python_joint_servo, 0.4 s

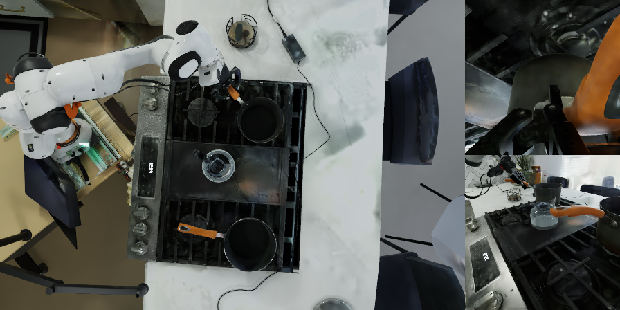R joints -33 17 13 -99 -44 126 86, 621 -353 171, 7 -57 -82, 99 12 0, 26. Camera 447 -565 1469, 2 3 -100, 78 -62 0
arm.servo_j([-0.572, 0.292, 0.224, -1.731, -0.771, 2.202, 1.495])
arm.gripper.move(0.026)

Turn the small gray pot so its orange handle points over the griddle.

arm.servo_j([-0.559, 0.250, 0.213, -1.746, -0.821, 2.180, 1.542])
arm.gripper.move(0.000)
